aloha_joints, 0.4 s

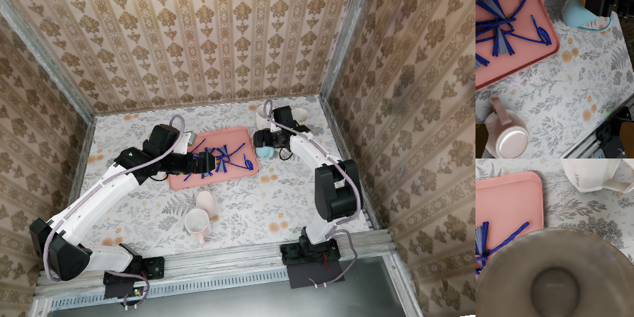R joints 8 92 66 -28 -7 12, 407 -212 130, 55 22 -81, 8 -97 -21, 81. L joints -42 78 75 -46 16 -32, 252 38 242, 30 -62 -73, -32 -78 53, 93. Camera -192 -49 961, 54 -4 -84, -10 -100 -2
[-0.739, 1.356, 1.302, -0.803, 0.284, -0.562, 1.00, 0.135, 1.604, 1.151, -0.485, -0.128, 0.203, 0.87]

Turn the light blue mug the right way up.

[-0.845, 1.524, 1.443, -1.110, 0.144, -0.491, 1.00, 0.109, 1.598, 1.031, -0.298, -0.009, 0.029, 0.43]
